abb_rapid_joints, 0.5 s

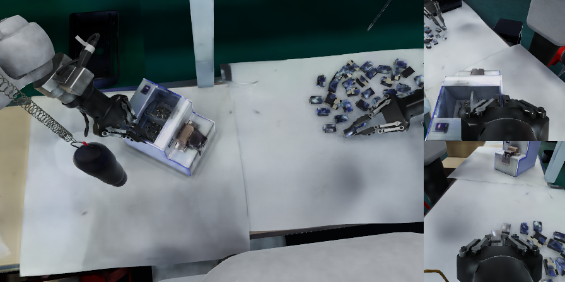R joints -125 -15 61 78 57 34 -76, 354 -342 33, -12 76 -64, 99 16 0, 18. L joints 111 46 -61 -98 -62 -21 67, 358 130 127, -36 -53 -77, -83 56 0, 5. Camera 121 23 879, 28 -3 -96, -12 -99 0
T_ROB_R: MoveAbsJ [-125.5,-15.3,60.6,78.0,57.4,33.5,-76.1], vmax, fine, tool0;
T_ROB_R: g_MoveTo 18.0;
T_ROB_L: MoveAbsJ [110.8,46.4,-60.9,-97.5,-62.5,-20.8,67.3], vmax, fine, tool0;
T_ROB_L: g_MoveTo 4.6;

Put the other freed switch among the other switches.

T_ROB_R: MoveAbsJ [-129.1,-17.4,60.5,75.8,58.3,36.7,-74.7], vmax, fine, tool0;
T_ROB_R: g_MoveTo 0.0;
T_ROB_L: MoveAbsJ [110.9,46.6,-60.8,-97.5,-62.4,-20.6,67.3], vmax, fine, tool0;
T_ROB_L: g_MoveTo 0.0;
